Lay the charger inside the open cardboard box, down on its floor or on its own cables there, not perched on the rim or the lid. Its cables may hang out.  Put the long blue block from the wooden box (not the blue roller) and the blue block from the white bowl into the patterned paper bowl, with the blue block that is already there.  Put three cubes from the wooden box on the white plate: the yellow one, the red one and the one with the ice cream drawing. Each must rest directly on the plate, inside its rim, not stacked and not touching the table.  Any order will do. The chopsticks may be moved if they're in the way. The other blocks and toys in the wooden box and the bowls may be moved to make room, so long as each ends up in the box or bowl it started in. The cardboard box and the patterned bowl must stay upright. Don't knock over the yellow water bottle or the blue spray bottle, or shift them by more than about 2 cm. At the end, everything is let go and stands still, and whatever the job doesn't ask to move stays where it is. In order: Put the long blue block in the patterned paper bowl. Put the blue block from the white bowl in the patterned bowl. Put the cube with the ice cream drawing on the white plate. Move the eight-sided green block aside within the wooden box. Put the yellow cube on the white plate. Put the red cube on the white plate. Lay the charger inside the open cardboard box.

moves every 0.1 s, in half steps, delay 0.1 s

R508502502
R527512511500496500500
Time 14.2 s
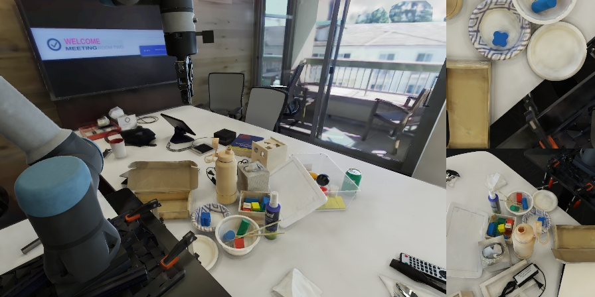C526 R477538395503600501506500400085

R555526525502492502500
R584544538502486504500
R610564548504484504500
R630586553504480504500
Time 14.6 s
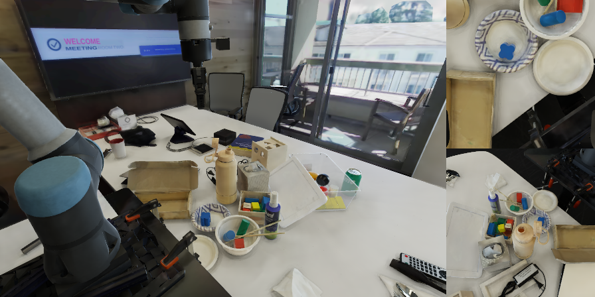C526 R490545401502600502514502401085

R641610557506478504500
R645632559506476506500
R645658557506474506500
R638678553506474506500
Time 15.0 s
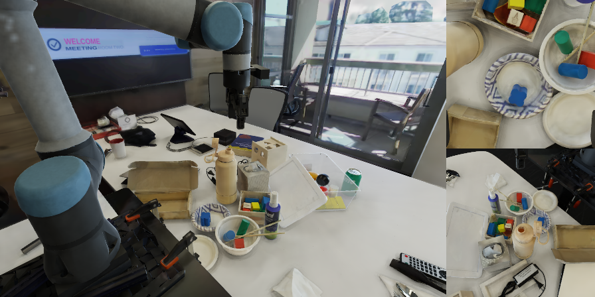C526 R516567412498600506528506404085

R626696546506474504500
R608706541506474504500
R588712532508474504500
R569708525508476504500
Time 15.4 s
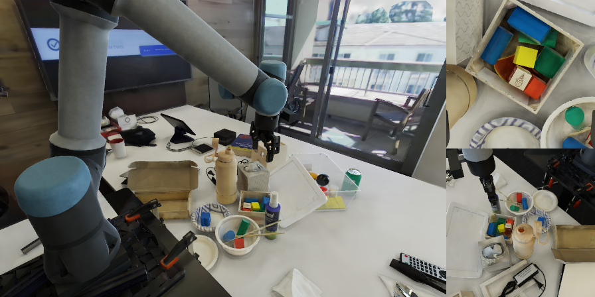C526 R537603420495599509543510410085

R549696516506480504500
R532676510504482504500
R518648505504484502500
R508612502504488502500
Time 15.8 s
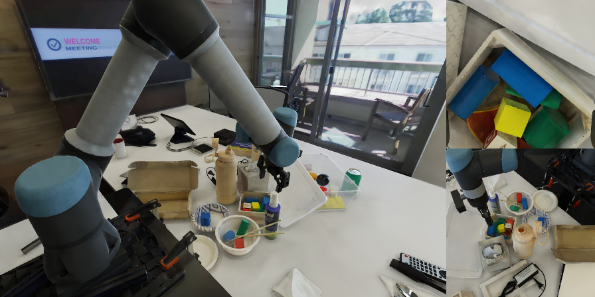C526 R544632423492599511553514416085

R502570500504494502500
R500532498
R498510496
R498504498
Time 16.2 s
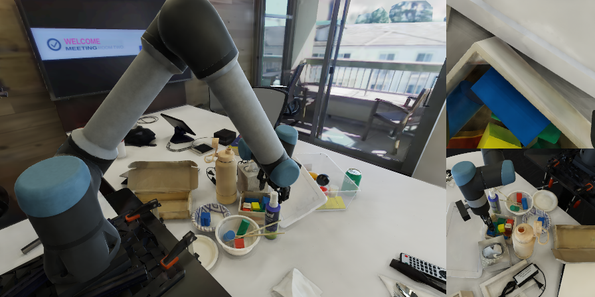C526 R545644423491599513556516419085

R498504498
R498504498
R496504498
R496504498
R498502498
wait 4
R498508504
R498516510
R498526510
R500528506
